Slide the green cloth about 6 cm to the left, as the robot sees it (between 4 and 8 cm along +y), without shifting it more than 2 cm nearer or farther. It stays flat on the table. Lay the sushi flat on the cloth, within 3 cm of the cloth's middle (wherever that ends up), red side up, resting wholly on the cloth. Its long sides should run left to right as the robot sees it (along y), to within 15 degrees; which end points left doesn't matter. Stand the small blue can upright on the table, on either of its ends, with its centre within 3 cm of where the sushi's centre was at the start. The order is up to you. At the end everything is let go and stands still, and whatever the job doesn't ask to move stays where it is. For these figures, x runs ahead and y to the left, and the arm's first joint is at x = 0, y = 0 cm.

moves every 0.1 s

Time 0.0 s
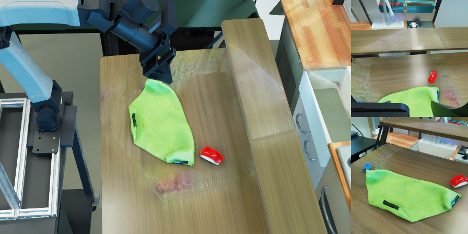C552 R501734466575566500502498400074

R506512493500505501482
R512524486501509501482
R512534484501511503494
R509553479502514509507
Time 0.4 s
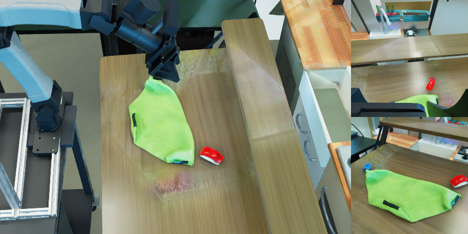C552 R506734464580561496496498400057

R508561477502516512500
R507557478502516511500
R506556477502516510500
R507555476503517509500
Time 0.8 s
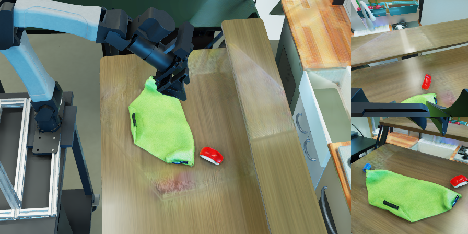C552 R512745458576564486483500402055

R505554477503516509500
R504557478503517509500
R504556479502516509500
R502554479502516509500
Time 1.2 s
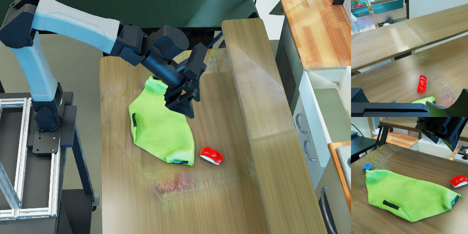C552 R517756452572565477469501405055

R496545484502512509500
R494541486502511508500
R496537488502510507500
R496539488502509507500
